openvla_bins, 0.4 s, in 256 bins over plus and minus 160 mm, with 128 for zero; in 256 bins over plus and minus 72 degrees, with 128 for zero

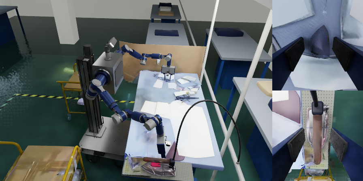R 180 414 1355, 18 82 54, -10 56 -82, 47. L 371 -131 2430, 1 83 56, -97 -13 21, 53. Base. Head 6 52. Camera 1284, 0 -83 -56

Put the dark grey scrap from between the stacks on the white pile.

128 128 128 128 128 128 138 128 132 131 128 128 128 157 128 128 128 128 128
